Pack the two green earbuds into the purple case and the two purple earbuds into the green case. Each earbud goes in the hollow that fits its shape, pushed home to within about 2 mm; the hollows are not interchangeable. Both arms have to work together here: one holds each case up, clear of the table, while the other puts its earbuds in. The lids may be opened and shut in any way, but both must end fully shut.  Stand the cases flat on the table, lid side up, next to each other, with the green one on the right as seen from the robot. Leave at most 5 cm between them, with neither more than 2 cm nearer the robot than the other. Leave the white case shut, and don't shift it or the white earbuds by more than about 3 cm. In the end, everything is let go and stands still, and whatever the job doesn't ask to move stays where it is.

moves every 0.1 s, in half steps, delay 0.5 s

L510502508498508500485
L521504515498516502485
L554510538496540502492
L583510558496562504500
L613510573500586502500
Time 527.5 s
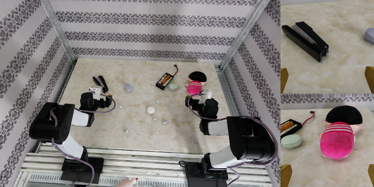C555 R587686375504533594600500496093 L441691380515541590599500484093

L629514572502602500500
L625520554504602498500
L612520533506594494500
L584514506504574492500
L562510495504558492500
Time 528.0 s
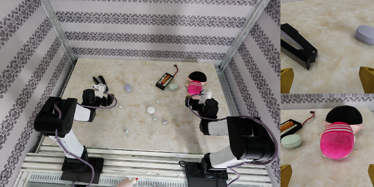C555 R587686375504533594600500496093 L450693389533544584593500463079

L539504488502538494500
L526502489502526496500
L516500489500516498500
L512500493500512498500
L510500498500510498500
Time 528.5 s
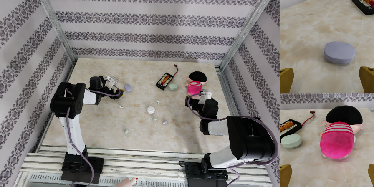C555 R587686375504533594600500496093 L466697400567541561567500426079

L510498498500510498500
L508500500500508498500
L504504498
L502506498
hold
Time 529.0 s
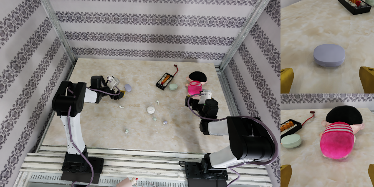C555 R587686375504533594600500496093 L469697399574540554560499420079

hold
hold
hold
L506504508
L513510511
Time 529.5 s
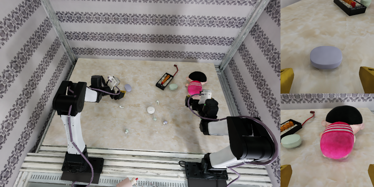C555 R587686375504533594600500496093 L470697398576539551556499417079

L525518519500502500500
L529518521
L535516522
L527506515
L521502517
L515500517
L517502521504494500500
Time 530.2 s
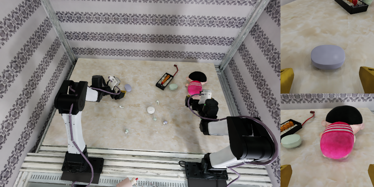C555 R587686375504533594600500496093 L471700400577540550556498417079

L519504519504494500500
L515500517504494500500
L515498517504494500500
L515498521504494500500
L513498519504494500500
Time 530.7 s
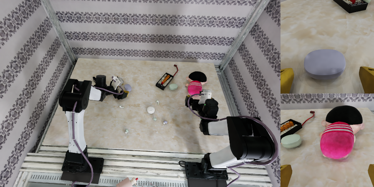C555 R587686375504533594600500496093 L476702402578540548553498415079

L509498514502494500500
L506496510502492500500
L504496510502492500500
L504496510502492500500
L504494510502494500500
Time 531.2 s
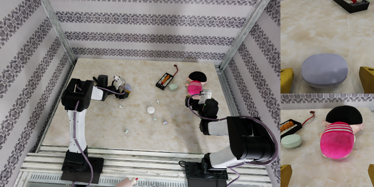C555 R587686375504533594600500496093 L478704403579539547552498415079

L504496508
L502498506
L500498504
hold
hold
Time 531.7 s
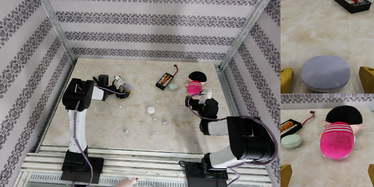C555 R587686375504533594600500496093 L479704404578539548553498415079

hold
hold
L502500498500500500495
L506500498500500500495
L504500498500500500494
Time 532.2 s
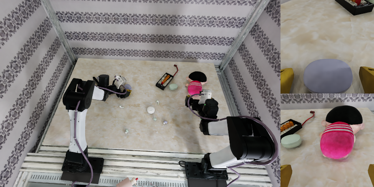C555 R587686375504533594600500496093 L479703405577539550555499416079

L504500498500500500494
L500500498500500500494
L498500500500500500494
L498500498500500500494
L498500498500500500494
L498500498500500500494
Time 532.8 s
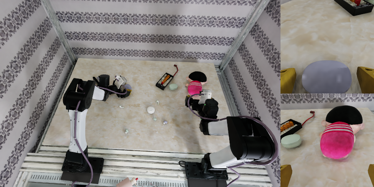C555 R587686375504533594600500496093 L480703405577539550555499416072

L500500498500500500494
L500500498500500500494
L498502498500500500494
L498500498500500500495
R490496496502496502477 L500488498500500500495
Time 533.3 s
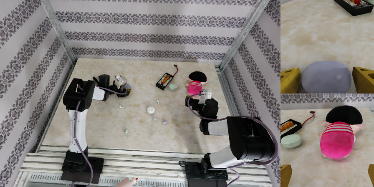C555 R587686375504533594600500496093 L480703405577539550555499416062

R480492493504490502477 L500476498500500500507
R451480484508476506488 L500456496
R427466477514464509500 L500434494
R401444473523452513500 L505422482500506500500
R386432469529444515500 L513414471502510500500
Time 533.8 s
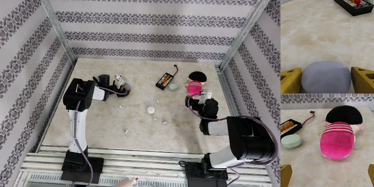C555 R587686375504533594600500496088 L480703405577539550555499416058

R382426463531440515500 L523416445502522500500
R382424457531440515500 L534426416500530500500
R382422449529438517500 L545424384500542500500
R383422445529438517500 L548418368500548498500
R387426439527438517500 L547410358502552496500
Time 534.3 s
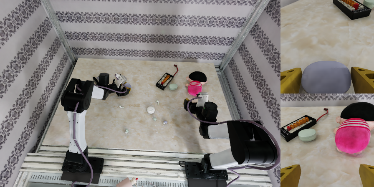C555 R578686370489532594599504510071 L480698405577539550555499416058

R389432433527438517500 L543410354502554494500
R393432427525438517500 L539416348502554492500
R396432421525438515500 L537422342500554490500
R402428416527438515500 L531426338497552488500
R406430412527438515500 L528426337497552488500
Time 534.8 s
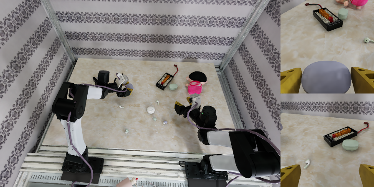C555 R557677362454518587589508545071 L486685391584539538541500409058

R410436408525438515500 L522426335497550486500
R413438402523438513500 L518426335495550484500
R417442402523438513500 L514428335493548482500
R421444402523438511500 L510430337493546482500
R429452427518452509500 L520444365493536484500
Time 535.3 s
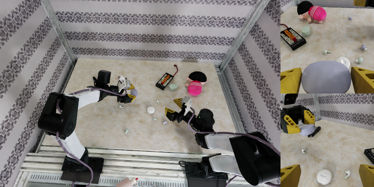C555 R537669350425506566566508575071 L493670368593535514514502401058

R434464455514466507500 L529456397491528488500
R449472484510482508500 L529472433492518492500
R462478500508490508500 L522478461492510494500
R480476505508496508500 L509480476494504494500
R488472507508500508500 L501482482496502496500
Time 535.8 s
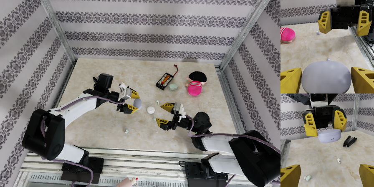C555 R521662333406495533533501594071 L499657342596528490488505401058

R492468504508500508500 L497486484
R492470504508500506500 L495486484
R492472506508500506500 L495486484
R492472506508500506500 L495486482
R494476504506502506500 L495488484
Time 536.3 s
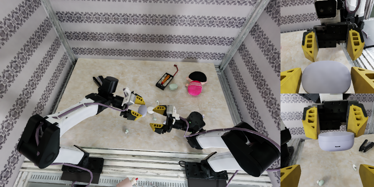C555 R513662329403494522522500598071 L504654333595524481480502402058

R498484502504502504500 L497494486
R500490502 L498500492
R502490504 L498504494
R502492502 L498502494
R502494502 L498502496
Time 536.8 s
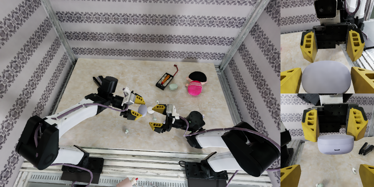C555 R512660329402492521521498598071 L504653333595523481480503402058

hold
hold
hold
hold
hold
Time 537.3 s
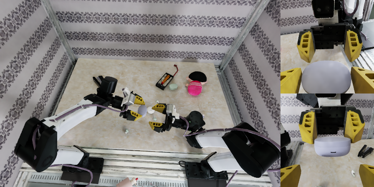C555 R512658329403491521522497598071 L504652332595523481480503402058

hold
R490500502
R480500505
R468500509498500496500
R462508510496498494500
R465520512494500492500
R471532513491502488500
R474540511489502488500
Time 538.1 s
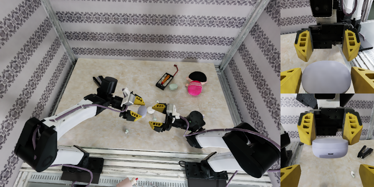C555 R511657330403490521522496597071 L504652331595523480479502402058

R476536511491502488500
R478538511491500488500
R476534509493500488500
R476534509493500488500
R480536505493500488500
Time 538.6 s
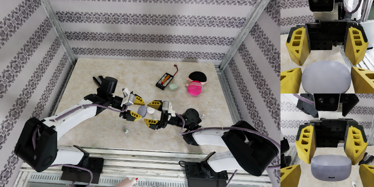C555 R506653331403487520521495598071 L504652331595523480479502402058

R486536507493502488500
R486536505493500488500
R486536505493500488500
R486536505493500488500
R488536505493500488500
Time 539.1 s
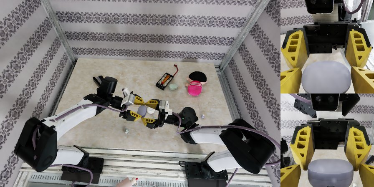C555 R503653332403488520521496598071 L504652332595523480479501402058

R488534505494500490500
R488534503494500490500 L504500498
R490534502494500490500 L504500498
R490534502494500490500 L504498498
R490534502494500490500 L504498498
R498534500494500490500 L504498498
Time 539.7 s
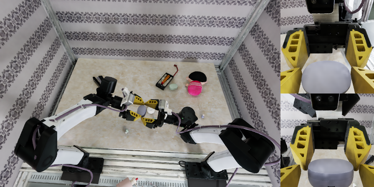C555 R503653332403488520521496598071 L503652332595523480480501402058

R506534500494500490500 L506498498
R512534497494500490500 L506498498
R518534495494500490500 L504498498
R522534491494500490500 L506498498
R524534491494500490500 L504498498
R528532491494500490500
R528530489496498490500
R523528487496498492500
R517528485496496492500
R511528483496494492500
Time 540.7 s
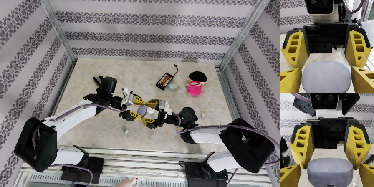C555 R503654332403489521521496598071 L503652331595523480479502402058

R511526483498494492500
R511526483498494494500
R511524485498494494500
R507520488498496494500
R504508492
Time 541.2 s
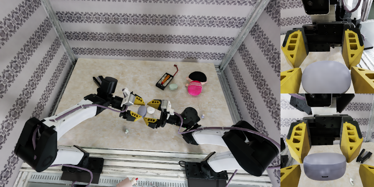C555 R506654333403490523524497597071 L504652331595523480479502402058

R502504494
R500504498
R500506500
hold
hold
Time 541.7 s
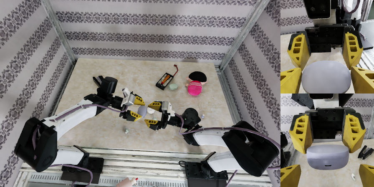C555 R507657331403493522522497598071 L504652331595523480479502402058

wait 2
R492504504
R486508507
R478510507
R474506509502502502500
R476492509506502504500
R477478513508504506500
R477468517510504508500
R477470517510504508500
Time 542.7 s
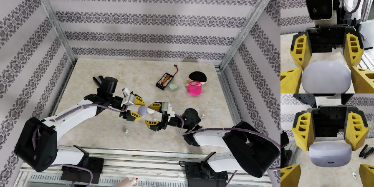C555 R507659331402494521521498598071 L504652331595523480479502402058

R479474517508504506500
R481476515506504506500
R483476513506504506500
R485480513504504506500
R487482513504504504500
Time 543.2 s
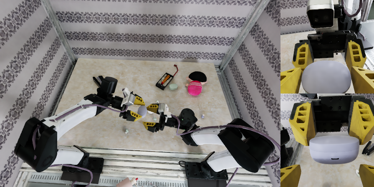C555 R504661330402496520520499598071 L504652331595523480479502402058

R487482513504504504500
R487484513504504504500
R487484513504504504500
R491488512
R494494508
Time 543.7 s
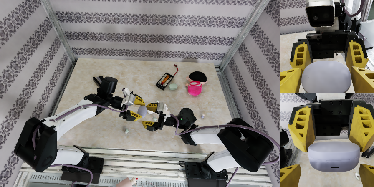C555 R503660331402495520520498598071 L504652331595523480479502402058

R498498504
hold
hold
hold
R500496498
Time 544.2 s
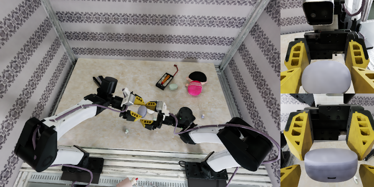C555 R502658332402494521521497598071 L504652331595523480479502402058

R500496498
R498494498
R498492496
R498492496
R500494498
R502494500
R502494500
R502494500
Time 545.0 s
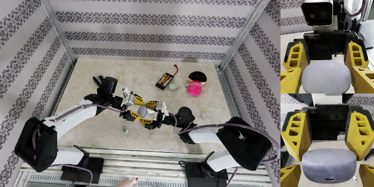C555 R501658332403494522522497598071 L504652331595523480479502402058

R502496500
R502496500
R502496500
R502496500
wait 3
R502500500500500500494
